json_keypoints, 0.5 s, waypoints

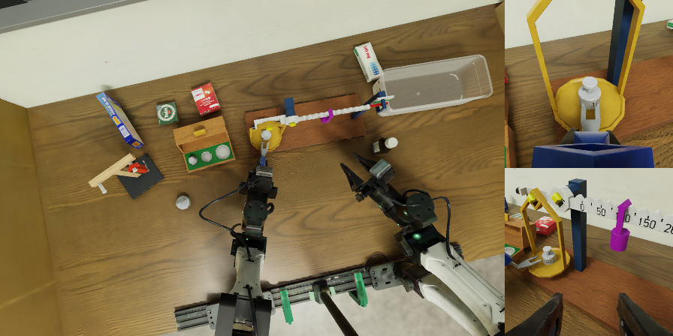R 352 -125 194, 87 45 -23, 46 -89 0, 37. L 407 93 113, 88 -35 -32, -37 -93 0, 14. Camera 330 135 935, 9 -1 -100, -22 -97 -1
{"right": {"points": [247.9, -179.1, 221.4, 338.7, -100.2, 194.1, 364.8, -150.7, 194.4]}, "left": {"points": [300.9, 134.7, 151.3, 400.7, 77.3, 113.2, 413.1, 108.8, 113.3]}}

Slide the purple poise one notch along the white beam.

{"right": {"points": [247.8, -179.2, 221.6, 338.6, -100.3, 194.3, 364.7, -150.5, 194.5]}, "left": {"points": [287.8, 140.0, 152.5, 390.3, 88.9, 115.2, 397.6, 107.5, 115.2]}}
